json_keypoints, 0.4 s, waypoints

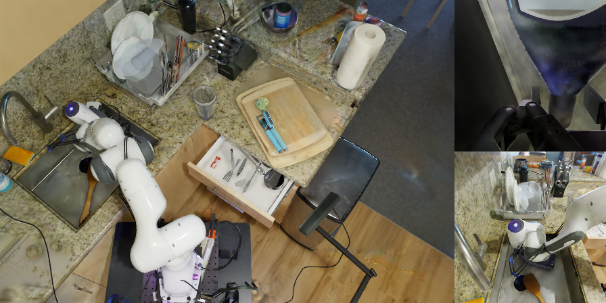R 659 405 -124, 26 -14 -96, -58 77 -27, 52. Camera -275 -184 1482, 45 0 -89, 0 -100 1
{"arm": {"points": [628.5, 421.7, -9.2, 680.2, 377.4, -114.4, 638.5, 433.2, -133.6]}}

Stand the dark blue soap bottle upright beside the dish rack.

{"arm": {"points": [633.3, 424.0, -17.0, 674.9, 397.3, -127.5, 656.0, 421.7, -135.9]}}
